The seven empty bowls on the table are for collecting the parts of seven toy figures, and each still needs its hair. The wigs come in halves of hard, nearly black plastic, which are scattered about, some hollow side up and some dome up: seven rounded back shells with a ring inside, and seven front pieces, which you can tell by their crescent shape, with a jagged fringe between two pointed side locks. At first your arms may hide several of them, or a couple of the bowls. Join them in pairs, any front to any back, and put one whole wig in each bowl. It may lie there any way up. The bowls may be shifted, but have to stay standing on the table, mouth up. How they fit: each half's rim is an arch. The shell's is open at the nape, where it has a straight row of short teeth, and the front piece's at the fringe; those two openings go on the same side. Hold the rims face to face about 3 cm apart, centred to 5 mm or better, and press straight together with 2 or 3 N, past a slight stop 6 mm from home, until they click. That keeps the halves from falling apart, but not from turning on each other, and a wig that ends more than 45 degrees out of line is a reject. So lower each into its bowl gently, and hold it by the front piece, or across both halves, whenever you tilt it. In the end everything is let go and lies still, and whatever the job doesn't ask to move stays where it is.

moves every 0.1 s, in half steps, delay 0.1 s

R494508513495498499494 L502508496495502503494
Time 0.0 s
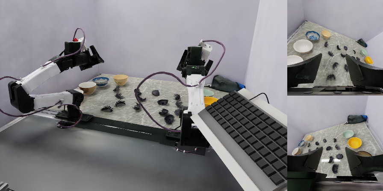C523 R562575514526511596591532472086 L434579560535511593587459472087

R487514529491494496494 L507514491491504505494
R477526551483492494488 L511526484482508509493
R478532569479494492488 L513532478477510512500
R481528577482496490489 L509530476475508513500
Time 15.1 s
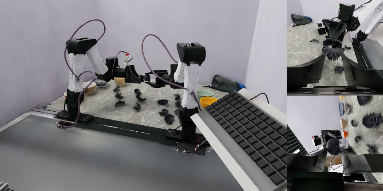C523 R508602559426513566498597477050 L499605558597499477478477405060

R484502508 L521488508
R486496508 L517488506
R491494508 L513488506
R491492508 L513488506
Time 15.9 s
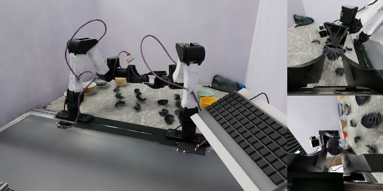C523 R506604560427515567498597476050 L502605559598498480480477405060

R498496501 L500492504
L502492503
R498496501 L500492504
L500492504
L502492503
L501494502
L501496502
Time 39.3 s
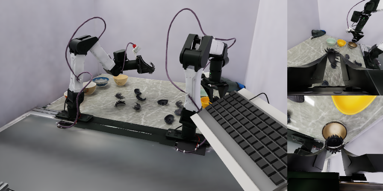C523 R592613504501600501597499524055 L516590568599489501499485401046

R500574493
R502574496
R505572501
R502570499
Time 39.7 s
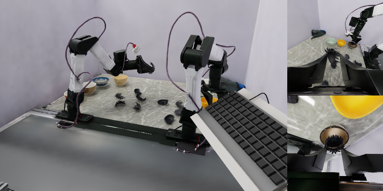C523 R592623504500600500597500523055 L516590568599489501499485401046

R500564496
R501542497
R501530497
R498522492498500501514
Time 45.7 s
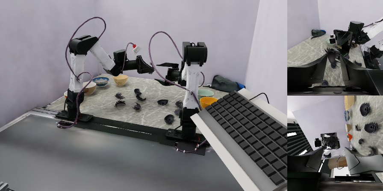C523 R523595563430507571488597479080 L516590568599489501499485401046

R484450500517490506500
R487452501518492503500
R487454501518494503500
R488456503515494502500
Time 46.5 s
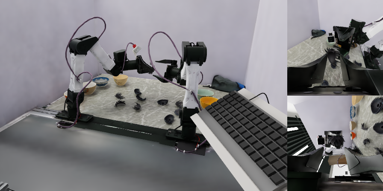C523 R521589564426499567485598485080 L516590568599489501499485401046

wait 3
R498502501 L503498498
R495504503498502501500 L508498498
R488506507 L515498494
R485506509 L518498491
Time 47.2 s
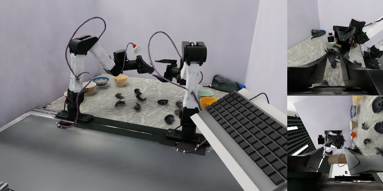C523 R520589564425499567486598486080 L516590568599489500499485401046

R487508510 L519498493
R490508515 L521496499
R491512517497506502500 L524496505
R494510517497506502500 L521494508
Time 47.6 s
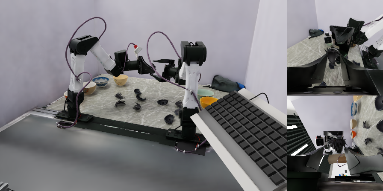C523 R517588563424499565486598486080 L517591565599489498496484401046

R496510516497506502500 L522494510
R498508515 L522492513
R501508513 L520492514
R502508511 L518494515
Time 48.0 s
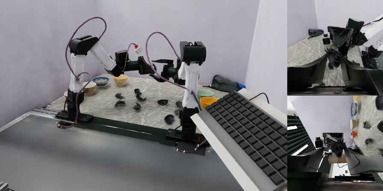C523 R515589564424499566485598485080 L519591564599490498496484401046

R504508511 L516496516
R504508511 L516496516
R503508510500504500494 L516494516
R502508508500504500494 L513496513
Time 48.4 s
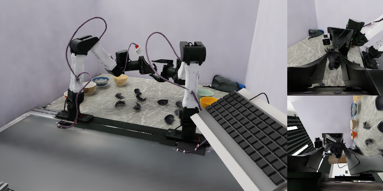C523 R515589565425499566485598485079 L520590564599489499497484401046

R503502505500502500488 L507498508
R501500502500502500488
R500498500500500500488
R500498500500500500488
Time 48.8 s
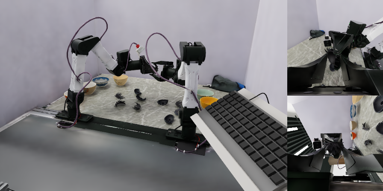C523 R516590566426499567485598485065 L521590566599489500498485401046

R499498498500500500488
R499500498500498500488
R499500498500498500494
R499500498500498500494
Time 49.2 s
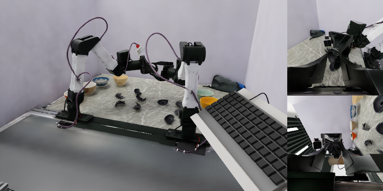C523 R516590566426499567485598485061 L521590566599489500499485401046

R499500498500500500494
R499500498500500500504
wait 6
L502498499500502500520
L502498499500502500520
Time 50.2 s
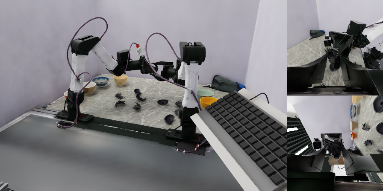C523 R516590566426499567485598484061 L521590566599489500499485401047

L499500498500500500517
L498504497
L498506497
L498506497
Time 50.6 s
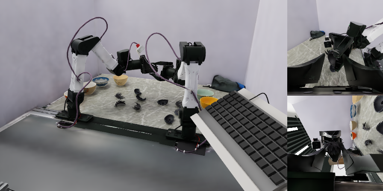C523 R515590566426499567485598484061 L521589566599488500498485401065

L496506498
L496506498
L496506498
L485508498
R504500500 L471510499
R510500494 L443512499
R516500488 L422504498503500501500
R521506481498502497500 L414492500508496502513
R526508477496504493500 L419490497513496506513
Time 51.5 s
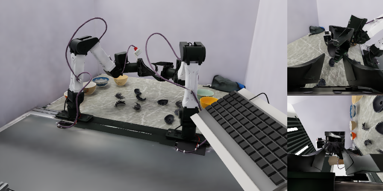C523 R515591566426499567485598484061 L517595565600492501499482402065

R522514478495506487500 L437498489518496515510
R515526482489508481500 L450516486519496524500
R512542488485508474500 L453532488518494531500
R512554493481510472500 L453542491519492535500
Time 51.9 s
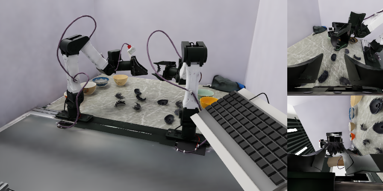C523 R519589563429503570488598484061 L506592564600497503503491400078

R514560496477510469500 L452552494518492538500
R515560498478512467500 L452554494517492541500
R515554498478510464500 L453558495518494543500
R516544500480508463500 L453560495519496544500
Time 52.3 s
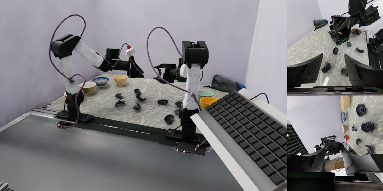C523 R520596562433518572499597475061 L501596562599512505505501400078

R514538501481504460500 L455558494519500544500
R515540498481502460500 L456552493521502543500
R512544493480500458500 L459542494523504542500
R510546489477496458500 L462528495526508540500
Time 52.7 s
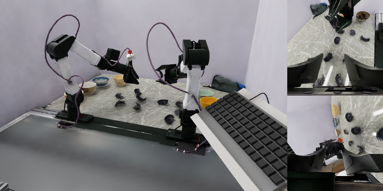C523 R523600563440532573511594469061 L495605561595530507505508400078

R507544489477494458500 L465520495527512537500
R509540488478492455500 L463518496527514537500
R511544487476490456500 L462522495525516538500
R511550484473488455500 L461522493525518538500
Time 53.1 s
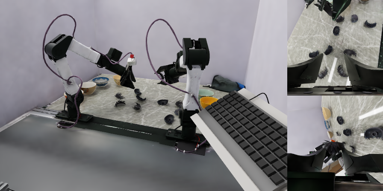C523 R524604563447548570528588461061 L490611560588547507498519402078

R511556484471484455500 L461520493525522538500
R511562484469482456500 L461520493524524540500
R512562481466480455500 L461520493522526541500
R513560478466478455500 L460524491520528542500
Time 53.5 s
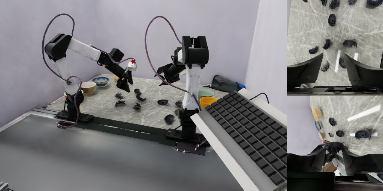C523 R526608564456565562548575455061 L484616558576564504482528406078

R513556476466476455500 L460532491518532543500
R514554473466474455500 L460536491517534544500
R516554472464472456500 L463534492514536543500
R518554471463472457500 L465528493513536541500
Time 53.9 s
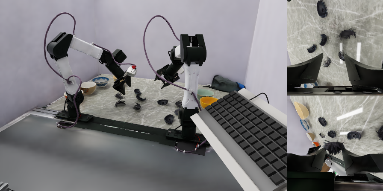C523 R527613564465579550565559452061 L479620556563578500463530412078

R517552469463470457500 L467526492510538541500
R517552466461468458500 L466524490510540541500
R517550466461464458500 L466524490507544540500
R519548465459462459500 L464526491506546541500
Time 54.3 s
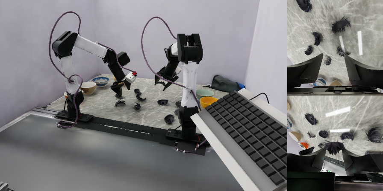C523 R528618564475590536580540455061 L475625555547588495442526423078

R521544464459462462500 L464524491502544538500
R520540460460466464500 L466522490501542537500
R520534460463470469500 L469516491500536531500
R518528459466472474500 L472510491499532526500
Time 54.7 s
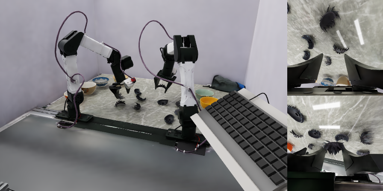C523 R529623564486597521591521464061 L472629554530595489424516437078

R517526462467472476500 L473508490498530524500
R516524465468474477500 L476508491495528524500
R514522466473478481500 L479506492495522519500
R513518467474482483500 L481504492496518516500
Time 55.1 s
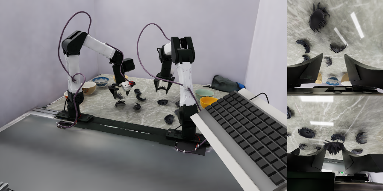C523 R530626563493599511596510472061 L470631554519597486415509448078

R513514467476484487500 L481502492495516515500
R510510473479486489500 L484500493496512512500
R507510473483488491500 L487498494496508509500
R506510471483492491500 L489496493495504508500
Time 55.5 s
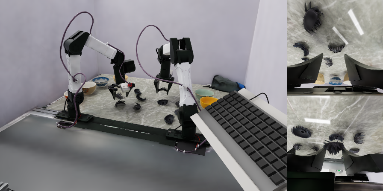C523 R531627563497600507597505477061 L469632554514598484412505454078

R505508474484494493500 L491496493495502508500
R505508474485494495500 L491496493495502508500
R505508476486494497500 L491496493497502507500
R504506484489496497500 L492496495496502505500
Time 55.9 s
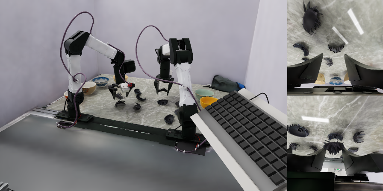C523 R531628561499600503598502479061 L469632554513598484411504454078

R501502490495498499500 L492498495
L496498498
hold
hold
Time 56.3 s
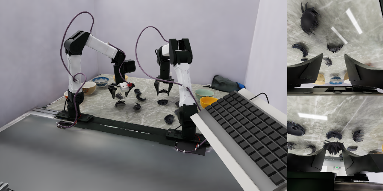C523 R531628559500600499598500480061 L468632553510598483411502455078

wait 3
R500500500500496500500 L502510499500496500500
R497502499500490500500 L500522500500492500500
R496504498502482499500 L499544498500486500500
R493506497502476499500 L496562498499482498500
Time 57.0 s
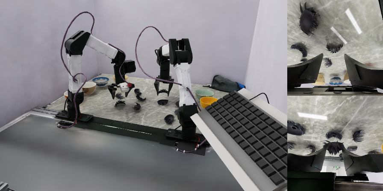C523 R531628559500600499598500482061 L468632553510598483411501455078

R496512498502478499500 L491570493500482500500
R499518498500484500500 L492566495498486501500
R503528498499492498500 L499546498501490497500
R503534498 L500532500501492497500
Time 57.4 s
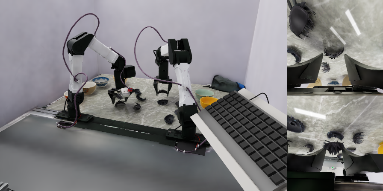C523 R530629559500600500600500491061 L467640553510598483413500451078

R503540498 L495522496501492497500
R502542499 L491518493498494501500
R500548500 L490518492498494501494
R500554500 L488516491498494504494
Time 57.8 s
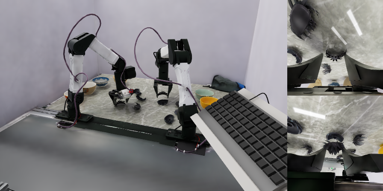C523 R530632559500600500600500492061 L469642553512598484413503451078

R502556499 L488516491497494502488
R502556499 L487516489498494504488
R501546502 L489508490497494502488
R500538500 L494496494498496501488
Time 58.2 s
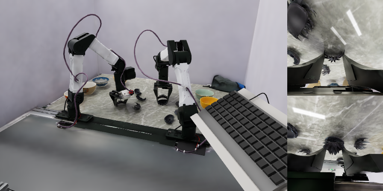C523 R531637558501600500600499492061 L468643553512598483414502450063

R498532501 L497468499500496500488
R497528499 L500446500500496500488
R497526499 L508428514500488500494
R497526499 L519412528503480498494
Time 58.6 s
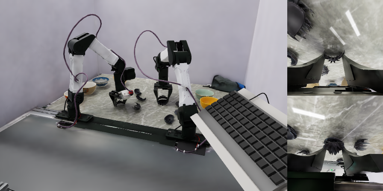C523 R531638558501600500600499492061 L467642552510598482415499448061

R497518499 L531418549505466497494
R497508499 L530434561504454500504
R499484498 L527450568502446503500
R499462498 L526466571500442507500
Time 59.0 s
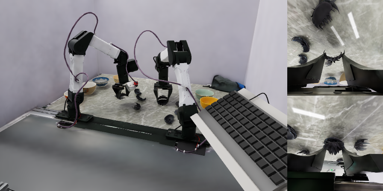C523 R531638558501600500600499492061 L473632559515598486423503437061

R510436497 L526470571500440507500
R519412493499504503500 L527468572503440505500
R520424490 L516472554502456503500
R542426480501508502500 L513472548504460502500
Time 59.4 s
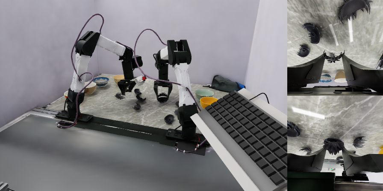C523 R531634559501600499600499493061 L478630569516598489442501419061

R564426474501512502500 L511474545502462503500
R579422472504516502500 L517472553504460502500
R589426466504518502500 L520472558503460501500
R589438458501518502500 L517474555503460501500
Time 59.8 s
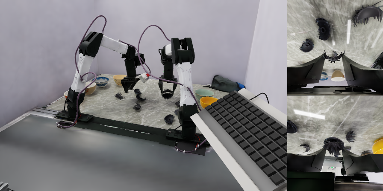C523 R538628558501600500599499488061 L481628573516598492455500411061

R588446452498516501500 L515472552503462501500
R567458460497512502500 L509474543503468501500
R567458460499512503500 L511474542503468501500
R570458458499512503500 L512474544503468501500
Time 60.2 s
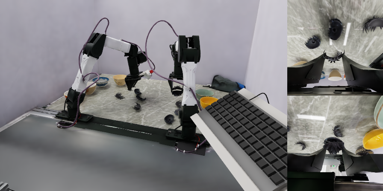C523 R552621554501600500597499477061 L484627580518598495472500404061

R578454456499514503500 L515474552504464500500
R568454462501512502500 L511476545504470500500
R567454460501512502500 L507480543503468501500
R565454461501510502500 L508482542503466501500
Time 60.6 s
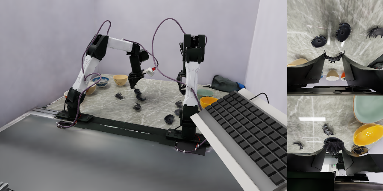C523 R564618550501600499595499470061 L487626586518598497486500401061

R576450459502512503500 L512484547504464500500
R566452466504512502500 L508486542504468500500
R569452468505514501500 L507488540504468500500
R567454472505512501500 L508490542504466500500
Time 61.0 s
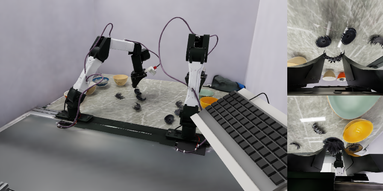C523 R576615545500600497593498463061 L490626590518598499500499400061

R570456472507512500500 L511492545504464500500
R557460475507512500500 L505492539504470500500
R547472477505510501500 L503492536504472500500
R535480481505508501500 L501490532505474497500
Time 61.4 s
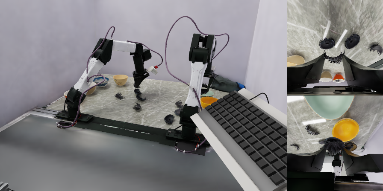C523 R586613542500600498590499456061 L492628594518598501513499401061

R531482486505508501500 L504488535507476496500
R530486487505508501500 L505488532507478496500
R527488486505508501500 L507486535508482498500
R523488491505506501500 L509486534510484497500
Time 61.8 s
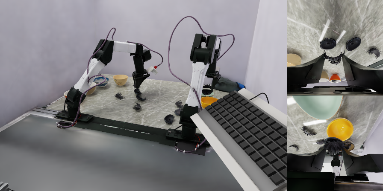C523 R591613540500600498588499453061 L492629595518598502523498403061

R516490495505504501500 L505484532508486498500
R516492495505504501500 L499486526508488498500
R516494495505504501500 L501484530508488498500
R519496496505506501500 L501486530508488498500
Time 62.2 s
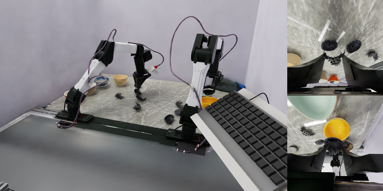C523 R593613539500600498587499451061 L493630597518598503528498404061

R514496496504504502500 L501484530508490498500
R508496498 L498484524508492498500
R503496498 L497482523508494498500
R503496501 L497480523508494498500
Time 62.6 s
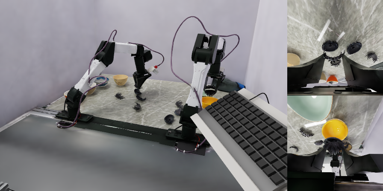C523 R595613538500600498587499450061 L494630598518598504531498405061

R503496501 L496480521508496498500
R502496499 L498482520508496498500
R503496501 L498486513
R501496502 L501490506
